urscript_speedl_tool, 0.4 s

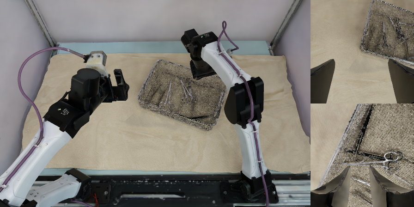R 176 821 637, 34 90 28, 15 24 -96, 29. L -145 662 468, 24 44 87, 96 -22 -16, 83. Camera 934, -1 86 52, 100 1 0

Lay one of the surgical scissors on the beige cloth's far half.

speedl(in_tool([-0.006, -0.014, 0.017, -0.09, -0.04, 0.14]), a=5) # right
rq_move(167) # right
speedl(in_tool([0.000, 0.000, 0.000, 0.00, 0.00, 0.00]), a=5) # left
rq_move(0) # left
